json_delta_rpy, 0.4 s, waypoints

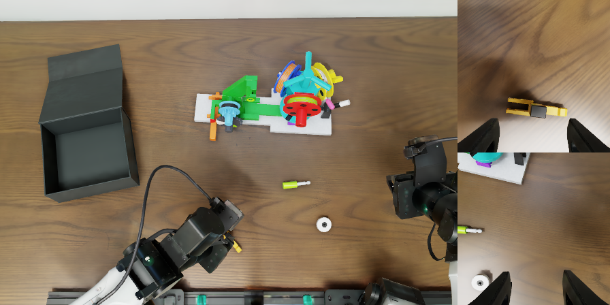R 233 -270 214, 57 11 -81, 19 -98 0, 36. L 148 68 96, 34 -44 -83, -68 -72 10, 46. Camera 42 40 915, 33 2 -94, 0 -100 -2

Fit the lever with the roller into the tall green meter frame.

{"right": {"position": {"x": 0.1, "y": 0.3, "z": 0.0}, "rotation": {"roll": 0.4, "pitch": 0.6, "yaw": -0.3}}, "left": {"position": {"x": -19.5, "y": 13.6, "z": -2.3}, "rotation": {"roll": 5.0, "pitch": -1.6, "yaw": -6.4}, "grip": 0.51}}
